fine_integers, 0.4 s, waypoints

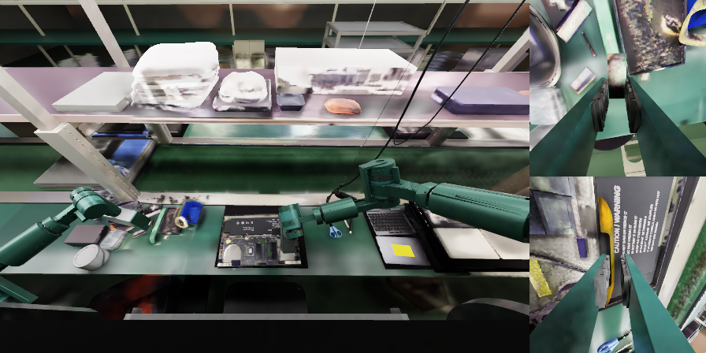R 385 -81 41, 42 2 -91, 91 4 42, 13. L 377 538 98, 11 -2 -99, -22 -97 0, 18. Base. Camera 60 1 821, 64 0 -77, 0 -100 0
38492,-8084,4051,19396,20333,4450,1292,37716,53844,9821,31085,-3503,1741,1805,0,0,0

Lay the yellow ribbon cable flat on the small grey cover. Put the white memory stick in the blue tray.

38474,-7971,4041,19463,20224,4511,0,42445,45746,10340,31336,-1545,1133,532,0,0,-1
